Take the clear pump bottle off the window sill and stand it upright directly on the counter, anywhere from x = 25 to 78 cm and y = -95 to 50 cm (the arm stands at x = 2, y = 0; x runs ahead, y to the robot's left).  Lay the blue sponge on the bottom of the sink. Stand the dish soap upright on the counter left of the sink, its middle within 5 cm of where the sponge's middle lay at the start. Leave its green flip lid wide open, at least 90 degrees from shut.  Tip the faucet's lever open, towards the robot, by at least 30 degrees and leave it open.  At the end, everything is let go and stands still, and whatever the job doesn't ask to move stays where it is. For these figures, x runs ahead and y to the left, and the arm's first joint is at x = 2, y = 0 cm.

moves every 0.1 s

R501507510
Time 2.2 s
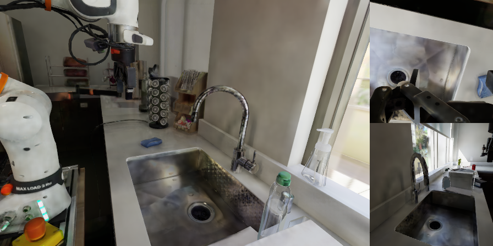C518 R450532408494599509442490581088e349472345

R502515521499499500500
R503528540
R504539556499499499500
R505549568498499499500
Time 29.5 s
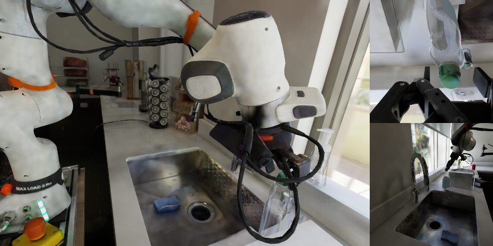C518 R560560340544588516466500594061e426461363

R500500498
hold
hold
hold
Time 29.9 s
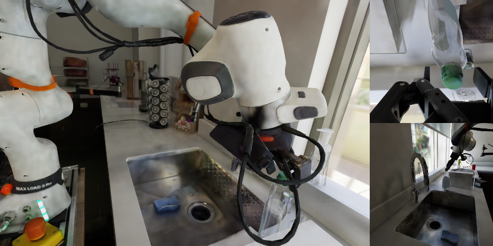C518 R560560339545588516466500594061e426461363

hold
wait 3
R499500500500499500460
R499500500500499500460
R499500500500499500460
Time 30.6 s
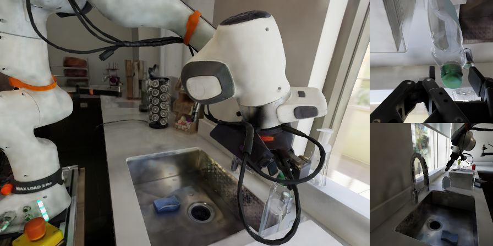C518 R561560340545588516466500594045e426461363

R499500500500499500460
R499500500500499500460
R499500500500499500469
R499500500500499500472
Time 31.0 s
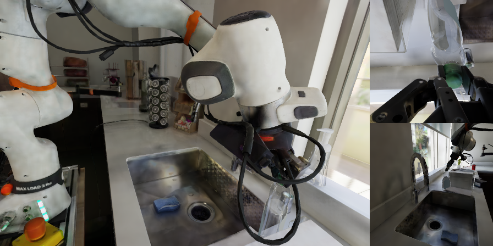C518 R561560339545588516466500594027e426461363

R499500500500499500473
R499500500500499500473
hold
hold
hold
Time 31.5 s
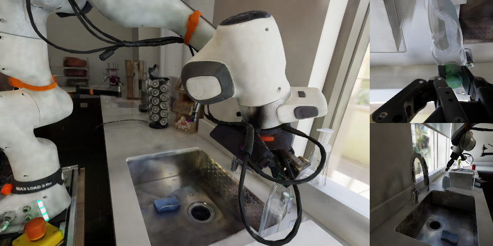C518 R561560339545588516466500594027e426461363

hold
R499492500
R499483500
R499474500
R500464500
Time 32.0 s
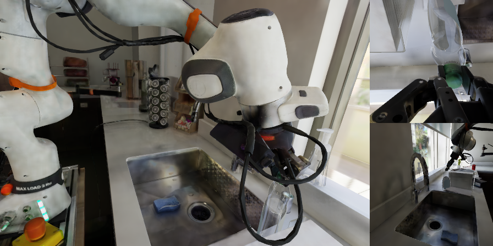C518 R560559340544588518465499594027e426461363

R499454500
R497449500
R495450501
R493454501499503500490
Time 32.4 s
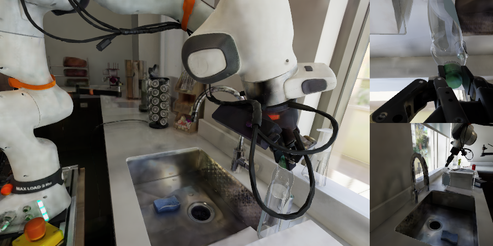C518 R560549341544588519463499593027e423460364

R494466500499504501490
R496477499499504501490
R497485498499504501490
R499489497499504501490
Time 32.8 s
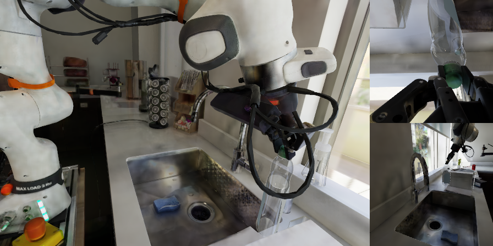C518 R559544341544588519463499593027e420458365

R499490497499504500490
R500490497499504500490
R500490498499503500490
R500491500
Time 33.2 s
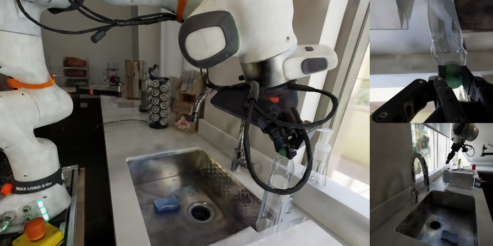C518 R559543340544588517465500594027e419458365

R500494501
R500497502
hold
R500502500
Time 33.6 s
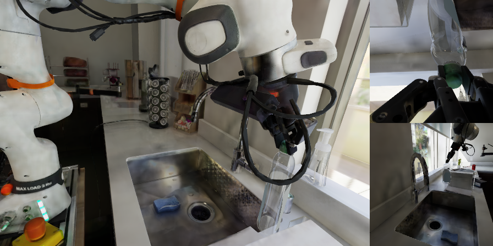C518 R559541341544588516466500594027e419458366

R500502499
R500502499
R501502499
R501502500
R501502500
R501502500
R501502500
hold
R491500507500498500490
R481499513
R463496525500495500490
R447493534500493499490
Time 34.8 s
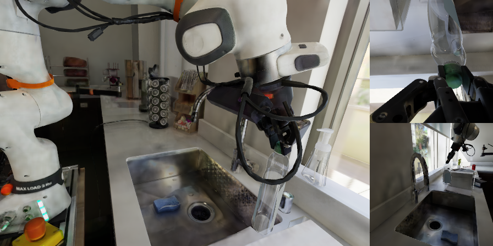C518 R556542344543589517464499593027e416457367

R434489543500492499490
R427487548500491498490
R423488553501491498490
R421490555501490498490
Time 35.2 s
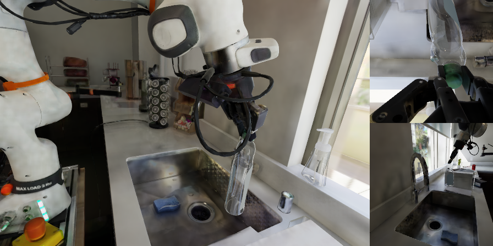C518 R540540357541589520457499590027e400454372

R420493557501490498490
R421495558500489497490
R421496560500489497490
R422497562500488497490
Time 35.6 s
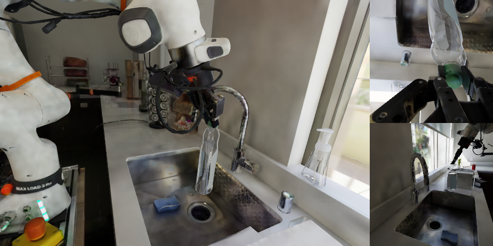C518 R520539374538589525448498585027e380455377

R423497563500488497490
R425497563500488497490
R429498564500489496490
R432498565501490496490
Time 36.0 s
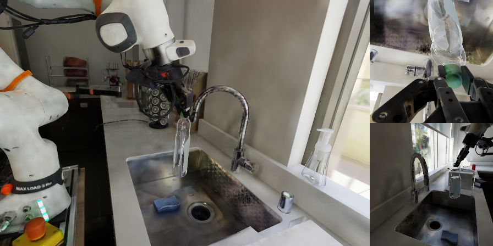C518 R501539394534589530436499577027e360460377

R437499567501491497490
R441500569501491497490
R447501570501491497490
R452502571501492497490
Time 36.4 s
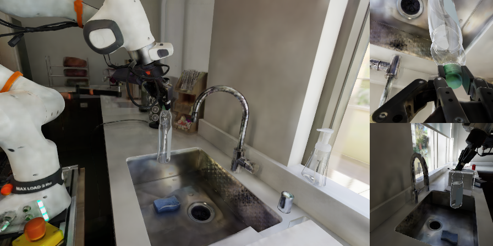C518 R484539417530589534427499568027e347468374

R457502572501492498490
R462503573501492498490
R468503575502492498490
R473503577502493498490
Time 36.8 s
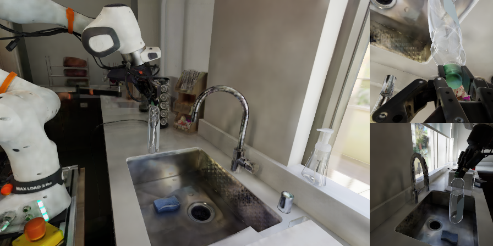C518 R471541439526589537419499559027e344470369

R479502578502493498490
R483503580502493498490
R488506579503494499490
R491509578503495500490
